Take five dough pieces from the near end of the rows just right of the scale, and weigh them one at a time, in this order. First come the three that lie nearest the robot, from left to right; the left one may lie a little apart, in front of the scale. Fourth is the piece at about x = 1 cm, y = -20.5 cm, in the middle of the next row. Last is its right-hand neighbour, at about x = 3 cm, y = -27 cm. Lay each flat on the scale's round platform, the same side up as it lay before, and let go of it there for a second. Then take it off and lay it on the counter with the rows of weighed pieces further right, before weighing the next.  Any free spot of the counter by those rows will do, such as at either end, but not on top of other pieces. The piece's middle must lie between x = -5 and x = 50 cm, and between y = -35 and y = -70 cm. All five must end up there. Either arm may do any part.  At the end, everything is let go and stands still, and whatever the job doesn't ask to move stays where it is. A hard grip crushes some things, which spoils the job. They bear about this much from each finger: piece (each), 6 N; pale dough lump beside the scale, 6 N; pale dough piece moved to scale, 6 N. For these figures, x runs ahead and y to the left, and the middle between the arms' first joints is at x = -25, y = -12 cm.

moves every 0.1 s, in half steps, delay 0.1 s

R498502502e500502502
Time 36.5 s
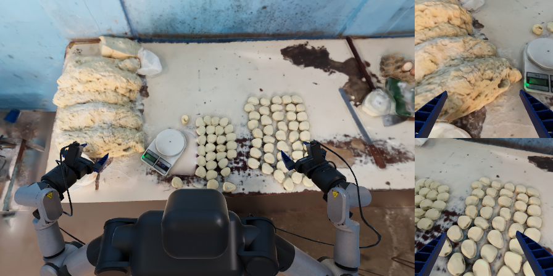C571 R591734320471559576593499536102e601710205 L384740321531560573592502460102e374732215

R489506505500498504500e499508506
R477512508499496508500e501516512
R467518513499496512500e500526518
R454524520499494514500e500534524
R437526524498490516500e499540534
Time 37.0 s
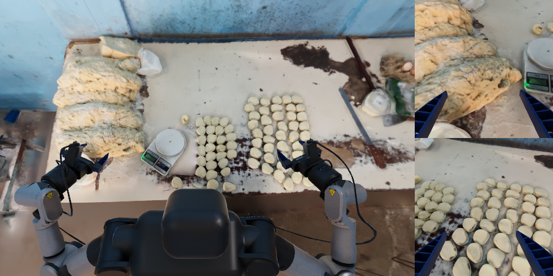C571 R584738322465557575592506539102e601714208 L384740321531560573592502460102e374732215

R421528527498486520500e498544542
R407528529498484522500e495548550
R393528530496480522500e494550560
R375522530496476520500e491550569
R361516529496472520500e487548577
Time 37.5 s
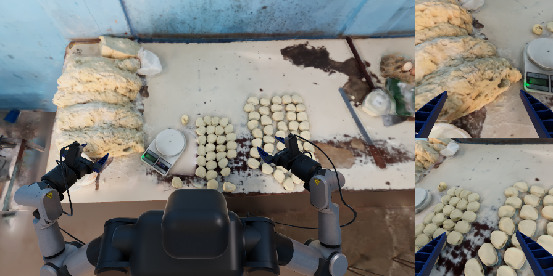C571 R563744329447552567584521550102e600724219 L384740321531560573592502460102e374732215

R345512521494468518500e482544587
R334506512494466516500e477540592
R325500501497462512500e473532598
R320496487497456508500e468524603
R320494473496454504500e463514611
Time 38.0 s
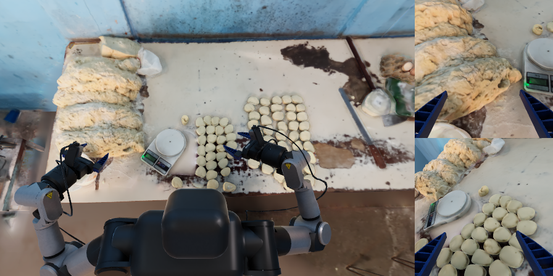C571 R523747332424546546563534570102e595734241 L384740321531560573592502460102e374732215

R325494459498454498500e457504610
R335496444501452492500e454494608
R346502431501452488500e450484608
R363510423504454482500e446472601
R381520416506454476500e444464597
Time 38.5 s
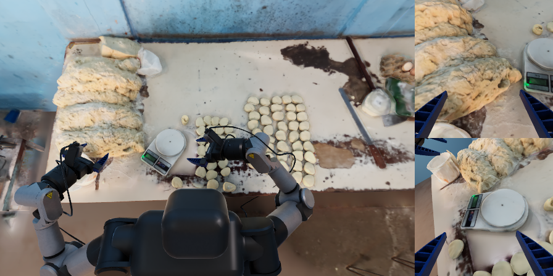C571 R478748317415553509529532590102e582732270 L384740321531560573592502460102e374732215

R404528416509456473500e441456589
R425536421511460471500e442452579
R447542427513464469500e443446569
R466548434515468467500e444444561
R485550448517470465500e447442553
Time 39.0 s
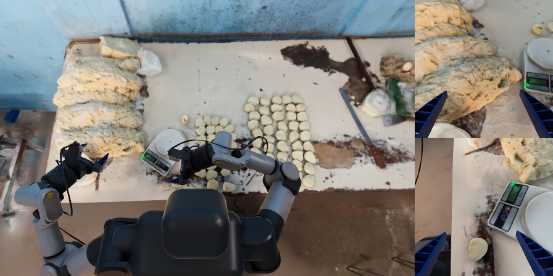C571 R461757298433573489504519598102e569721289 L384740321531560573592502460102e374732215

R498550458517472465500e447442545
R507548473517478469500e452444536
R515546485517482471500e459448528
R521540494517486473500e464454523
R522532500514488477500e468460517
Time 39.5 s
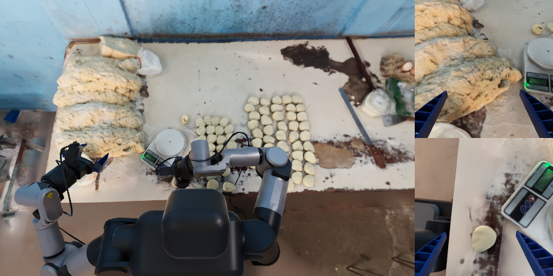C571 R462768291454588489489506599102e558709298 L384740321531560573592502460102e374732215

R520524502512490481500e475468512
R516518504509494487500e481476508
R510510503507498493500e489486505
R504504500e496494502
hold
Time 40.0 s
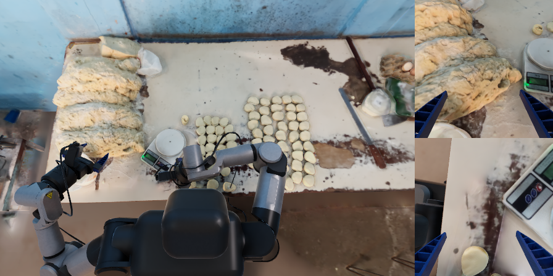C571 R466773291466594495484500599102e553703300 L384740321531560573592502460102e374732215

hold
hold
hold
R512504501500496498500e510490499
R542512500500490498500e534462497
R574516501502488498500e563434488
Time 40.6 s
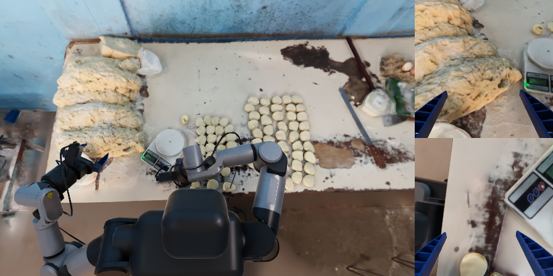C571 R469774290466594493480500598102e557699299 L384740321531560573592502460102e374732215

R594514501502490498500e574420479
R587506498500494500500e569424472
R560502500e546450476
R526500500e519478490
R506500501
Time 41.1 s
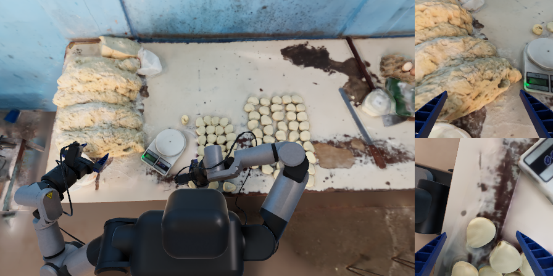C571 R485776290467594492475500597102e569686296 L384740321531560573592502460102e374732215

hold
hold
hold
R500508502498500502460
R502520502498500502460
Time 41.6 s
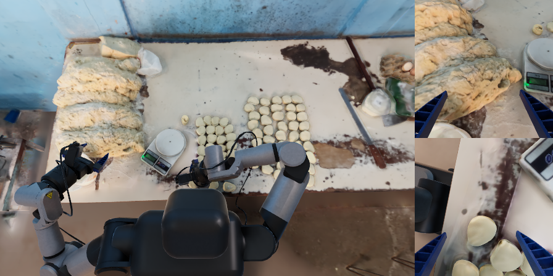C571 R485776290467594492475500597089e569686295 L384740321531560573592502460102e374732215

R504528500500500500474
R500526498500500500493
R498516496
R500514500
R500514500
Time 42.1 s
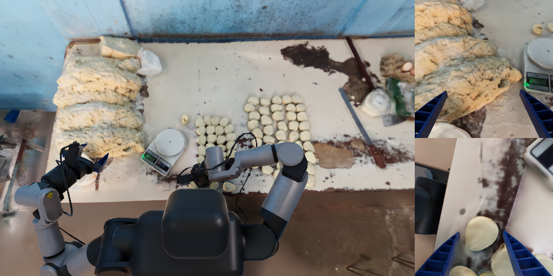C571 R486781290466594492475500597063e569689296 L384740321531560573592502460102e374732215

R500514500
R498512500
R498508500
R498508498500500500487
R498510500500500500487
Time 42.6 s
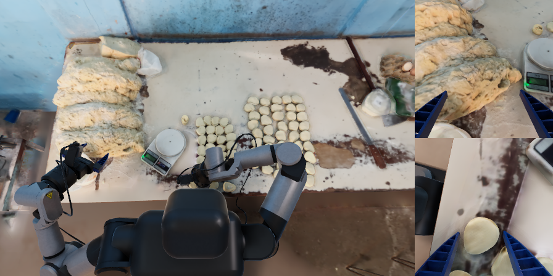C571 R486783290467594492475500597061e569690296 L384740321531560573592502460102e374732215

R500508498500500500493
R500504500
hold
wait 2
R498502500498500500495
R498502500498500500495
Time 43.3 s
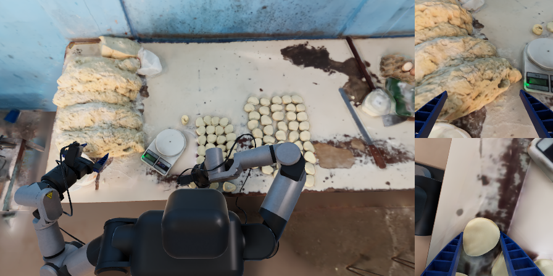C571 R486785290467594491475500597051e569691296 L384740321531560573592502460102e374732215

R500500500500500500495
R500500500500500500495
R500500500500500500495
R500500500500500500495
R500500500500500500495
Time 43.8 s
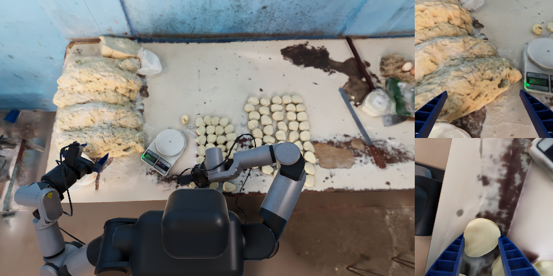C571 R486785290467594491475500597044e568691296 L384740321531560573592502460102e374732215

R500500500500500500495
R500500500500500500495
R500500500500500500508
R500482500
R500466500
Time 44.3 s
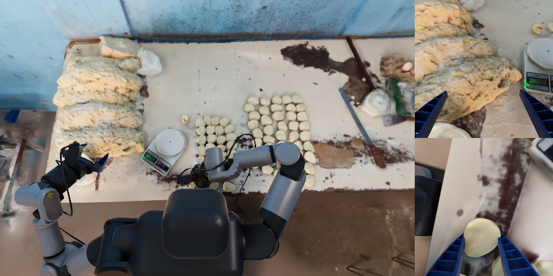C571 R486784290467594491475500597043e568691296 L384740321531560573592502460102e374732215

R500456504
R500458504
R500458504
R498458502
R498456502
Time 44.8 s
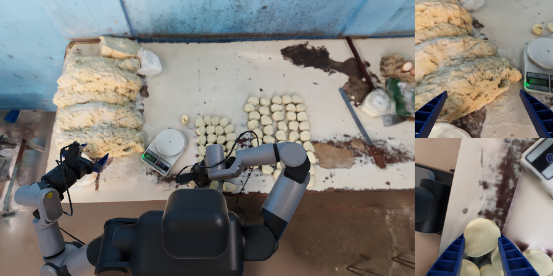C571 R486774290467594491475501597043e570685295 L384740321531560573592502460102e374732215

R500456502
R500474504
R500490504
hold
hold
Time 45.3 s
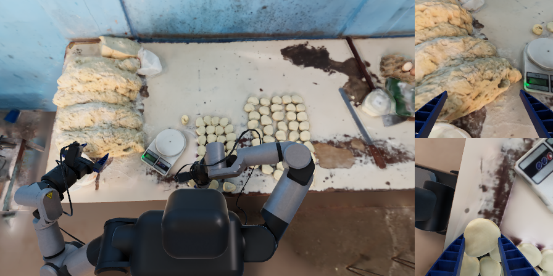C571 R486769290467594491475500597043e570682294 L384740321531560573592502460102e374732215

R500498504e498500502
R495500514e491500505
R487504529500502498500e483502508
R480508540e473504513
R477510550498504496500e466506515
R474510558498506496500e460508516
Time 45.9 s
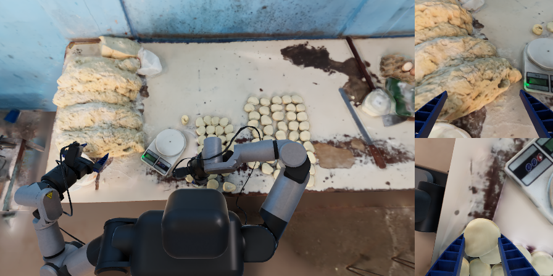C571 R482769298468594491476501597043e565682296 L384740321531560573592502460102e374732215

R470510565e456508518
R467510569500504498500e450510517
R465510573500506496500e444510517
R461510571e438512514
R461508569498504498500e439512512
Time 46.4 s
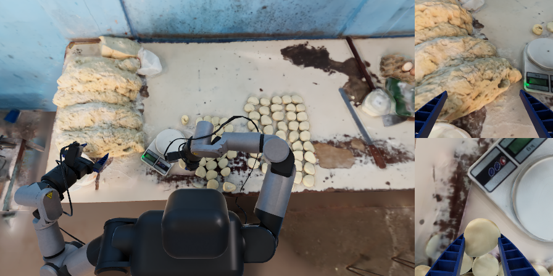C571 R473771315469595492479502598043e553685300 L384740321531560573592502460102e374732215

R463508567e439510510
R464506565500504500500e439510506
R464504561502506500500e443510503
R467502555e446510501
R467500547502502502500e448510499
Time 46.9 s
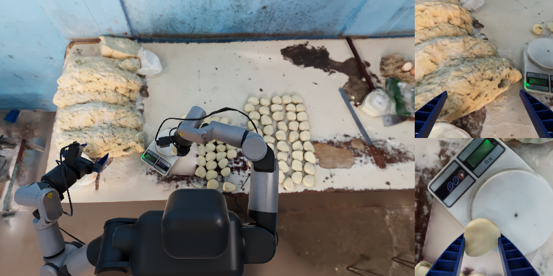C571 R465772329469595492482502598043e540687302 L384740321531560573592502460102e374732215

R472498542e456508498
R477498534502502502500e462506496
R479498526e470506497
R486498521502502502500e478504498
R491498511e490502499
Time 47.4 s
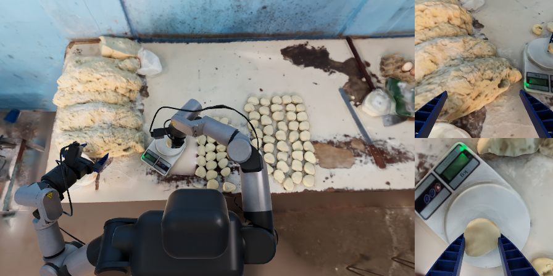C571 R458772338467594493483501599043e529689301 L384740321531560573592502460102e374732215

R497500506e496500500
hold
hold
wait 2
R500506500
R500510502
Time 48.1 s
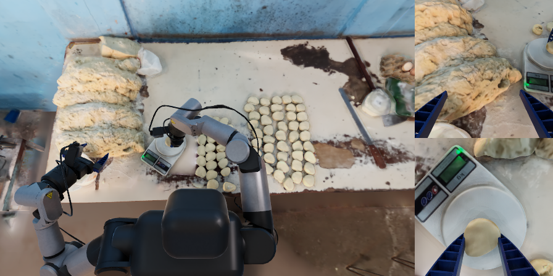C571 R457772339466594494483500599043e528690301 L384740321531560573592502460102e374732215

R500514500
R502514500
R502512500
R500510500
R500510500
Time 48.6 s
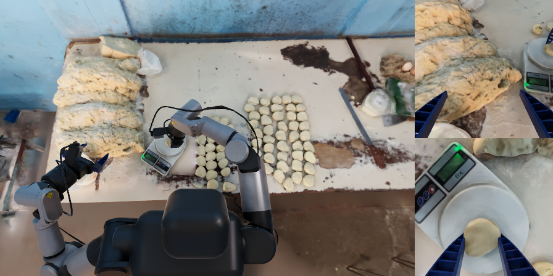C571 R457774339466594494483500599043e528691301 L384740321531560573592502460102e374732215

R502508500500500500524
R502504500500500500524
R502502500500500500514
hold
hold
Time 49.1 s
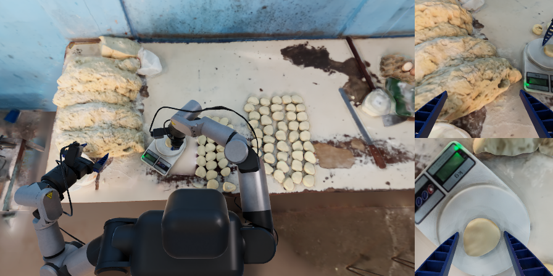C571 R457775339466594494483500599066e528691301 L384740321531560573592502460102e374732215

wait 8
R500500496
R501500494
R500500496500500500495
R500500498500500500495
R500498500500502500495
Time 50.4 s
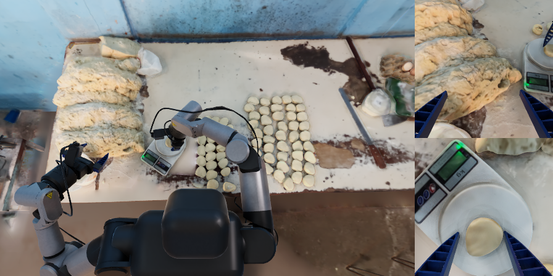C571 R458775338466594494483500599063e529691301 L384740321531560573592502460102e374732215

R500498500500502500495
R500498500500500500495
R500498500500500500495
R498500500500500500495
R498500500500500500495
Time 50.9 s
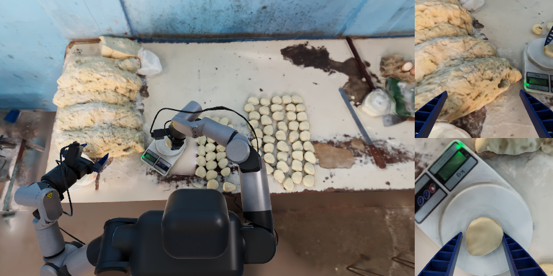C571 R458775338466594494483500599055e529691301 L384740321531560573592502460102e374732215

R500500500500500500495
R500500500500500500495
R500500500500500500495
R500500500500500500495
R500500500500500500495
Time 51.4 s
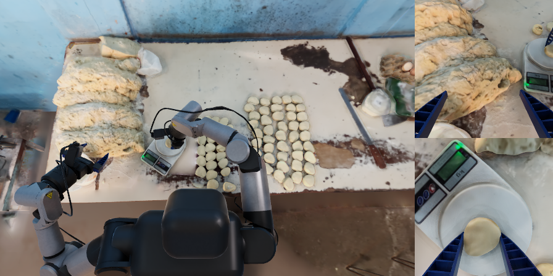C571 R458775338466594494483500599047e529691301 L384740321531560573592502460102e374732215

R500500500500500500495
R500500500500500500495
R500500500500500500495
R500500500500500500495
R500500500500500500495
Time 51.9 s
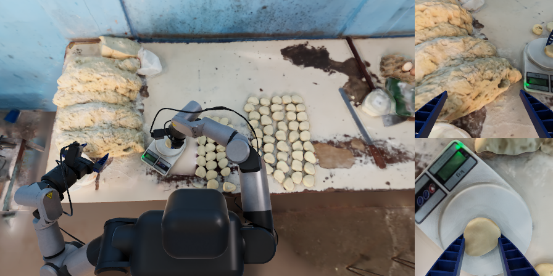C571 R458775338466594494483500599043e529691301 L384740321531560573592502460102e374732215

R500500500500500500508
R500486500
R500472500
R498476500
R498490500
